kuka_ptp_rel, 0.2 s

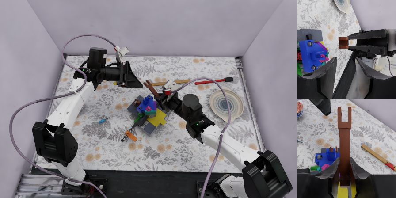R joints 33 87 49 28 -15 -6, 369 -18 212, 66 73 -17, 75 -66 7, 16. L joints -12 108 97 -33 60 -21, 394 64 267, 17 -92 -35, -44 -39 81, 35. Camera -5 10 909, 46 2 -89, 2 -100 0

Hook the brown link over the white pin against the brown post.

R: PTP_REL {A1 0.04, A2 0.04, A3 -0.28, A4 0.40, A5 0.22, A6 0.14}
R: GRIP(0.0)
L: PTP_REL {A1 -0.76, A2 0.88, A3 0.48, A4 0.58, A5 -0.43, A6 -0.32}
L: GRIP(44.1)
